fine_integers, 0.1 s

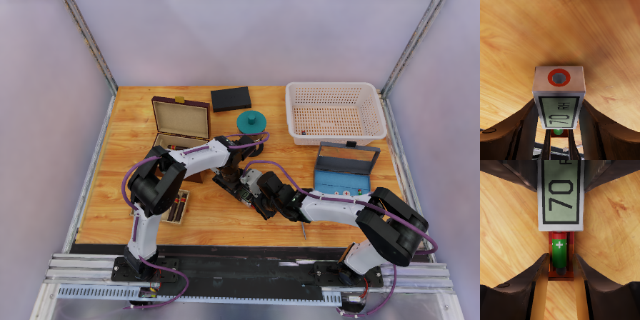R 208 -44 28, 39 49 -78, 78 -62 0, 24. L 259 18 21, -1 -7 -100, 78 -62 3, 40. Camera -167 0 976, 50 3 -86, 2 -100 -2
20798,-4367,2756,-24463,-11840,-8568,2420,25856,1788,2124,27781,13424,-651,3993

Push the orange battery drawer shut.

21408,-3586,5433,-23835,-11533,-9507,2446,25360,3278,644,28509,13799,-526,0
